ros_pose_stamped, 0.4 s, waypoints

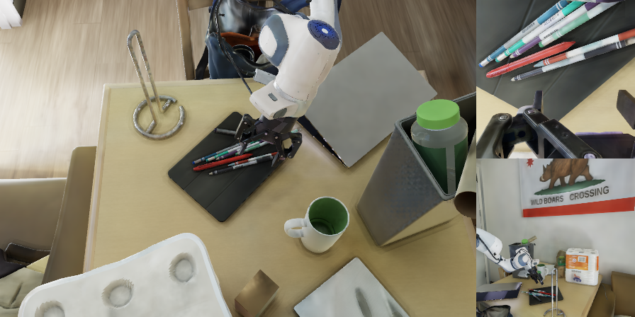R 811 92 70, 33 -28 -90, 10 96 -26, 78. Camera 1281 112 974, -45 -6 -89, -14 99 0
pose: {position: {x: 0.8114, y: 0.0920, z: 0.0702}, orientation: {x: 0.027, y: 0.974, z: -0.140, w: 0.174}}
gripper: {position: 0.0779}

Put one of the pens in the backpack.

pose: {position: {x: 0.8292, y: 0.0959, z: 0.0576}, orientation: {x: 0.007, y: 0.965, z: -0.174, w: 0.194}}
gripper: {position: 0.0783}
